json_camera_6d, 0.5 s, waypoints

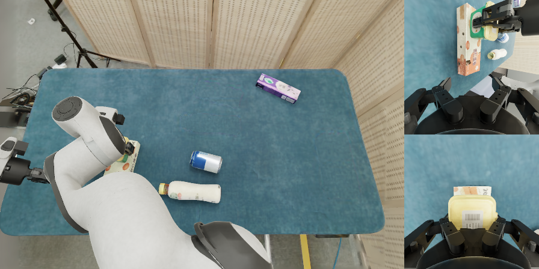R -302 60 790, 0 36 93, 99 14 -5, 70. L -435 150 697, 75 34 56, 65 -22 -73, 85. Camera 839, 1 -36 -93
{"right": {"position": [-0.302, 0.060, 0.790], "rotation": [0.151, -0.921, 0.358, 0.989, 0.141, -0.052], "gripper": 0.070}, "left": {"position": [-0.435, 0.150, 0.697], "rotation": [0.128, -0.913, 0.387, 0.649, -0.218, -0.729], "gripper": 0.085}}

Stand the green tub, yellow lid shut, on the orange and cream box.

{"right": {"position": [-0.299, 0.064, 0.798], "rotation": [0.146, -0.922, 0.359, 0.989, 0.137, -0.051], "gripper": 0.070}, "left": {"position": [-0.435, 0.150, 0.697], "rotation": [0.128, -0.913, 0.387, 0.649, -0.218, -0.729], "gripper": 0.085}}
